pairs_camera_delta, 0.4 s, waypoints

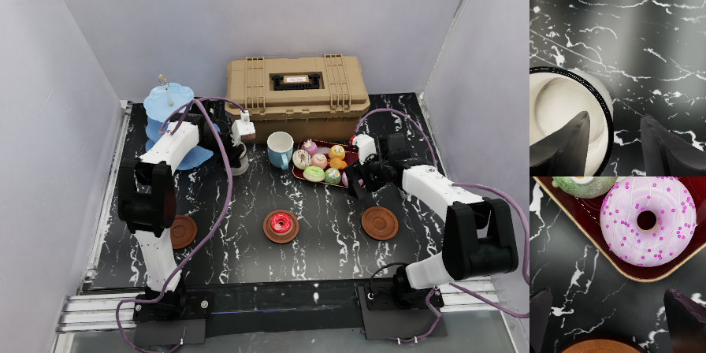R 289 23 989, -34 4 94, 82 -49 31, 75. L -82 -54 999, 71 23 67, 21 83 -51, 35. Camera 934, -2 -52 -86

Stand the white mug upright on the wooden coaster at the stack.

R: position x=-6 y=-47 z=+4 rotation rx=+9.1 ry=-1.5 rz=+4.8 grip=+1 | L: position x=-1 y=+5 z=+17 rotation rx=+0.5 ry=-0.8 rz=-0.2 grip=-1
